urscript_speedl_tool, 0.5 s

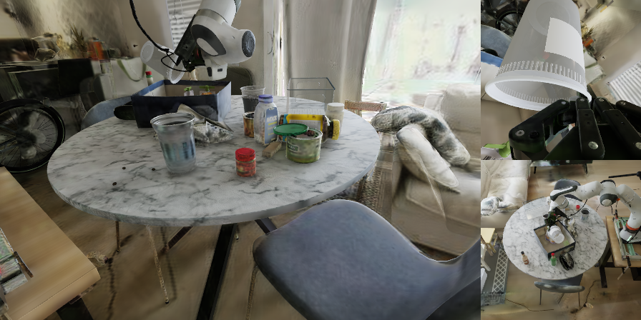R -217 43 978, -71 10 69, 44 -70 56, 6. Camera 268, -2 45 89, 100 5 0

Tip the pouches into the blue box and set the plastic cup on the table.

speedl(in_tool([0.066, -0.038, -0.021, 0.15, 0.08, -0.43]), a=5)
rq_move(255)
